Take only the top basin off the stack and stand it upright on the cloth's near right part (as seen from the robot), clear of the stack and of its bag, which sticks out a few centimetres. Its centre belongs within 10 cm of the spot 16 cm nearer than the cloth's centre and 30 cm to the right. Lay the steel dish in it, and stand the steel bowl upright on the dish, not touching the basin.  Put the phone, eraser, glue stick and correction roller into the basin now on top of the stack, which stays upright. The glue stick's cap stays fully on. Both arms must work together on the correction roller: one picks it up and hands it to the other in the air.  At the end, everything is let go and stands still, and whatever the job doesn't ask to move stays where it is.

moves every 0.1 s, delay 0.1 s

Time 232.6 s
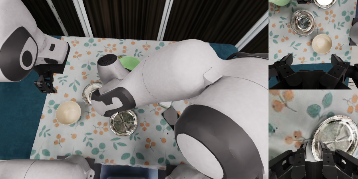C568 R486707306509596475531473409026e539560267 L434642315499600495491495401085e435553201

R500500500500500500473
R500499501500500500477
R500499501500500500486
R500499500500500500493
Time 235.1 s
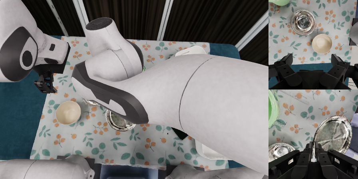C568 R487664306509597475531474409005e549548240 L434642315499600495492495400085e435553201

hold
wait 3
R514500499
R527500498501502500495
R541500497502504500495
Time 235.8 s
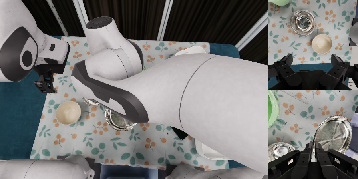C568 R487664307509596475531474409005e549547239 L434642315499600495492495400085e435553201

R552500495503505501495
R556500493504505501495
R542500493504503501495
R541500493505503501495
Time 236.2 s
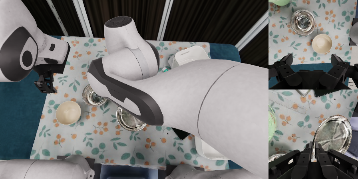C568 R500664307508596474527473408005e552546234 L434642315499600495492495400085e435553201

R541501493506503501495
R547502494506504502495
R538502495506503502495
R540502495506504502495
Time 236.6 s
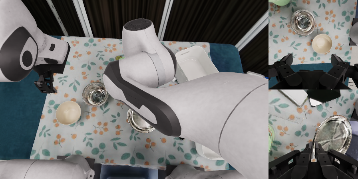C568 R511663305507597476524475406005e555546227 L434642315499600495492495400085e435553201

R542502495506504502495
R547502495506504501495
R538502496505503501495
R540502496506503501495
